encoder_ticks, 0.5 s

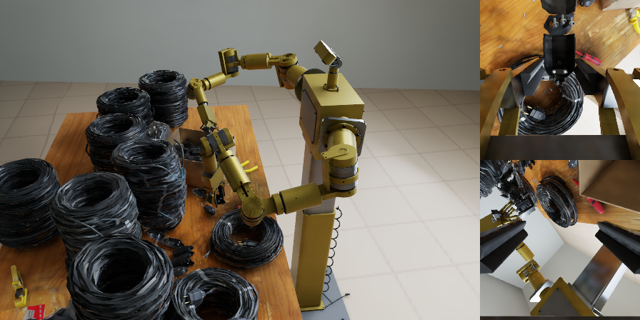R joints -16 45 14 -68 136 71 49, 417 -110 258, -23 84 -50, -52 -54 -67, 91. L joints 9 68 -36 -78 -87 104 -32, 437 195 194, -11 -34 -93, -58 -74 34, 44. Camera 492 1559 1326, -9 -82 -56, -99 11 0
1860,2558,2207,1278,3600,2856,2606,91,2156,2826,1638,1165,1060,3233,1679,44

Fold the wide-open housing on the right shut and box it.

1860,2558,2207,1278,3600,2856,2607,91,2122,2895,1599,1237,999,3195,1584,30
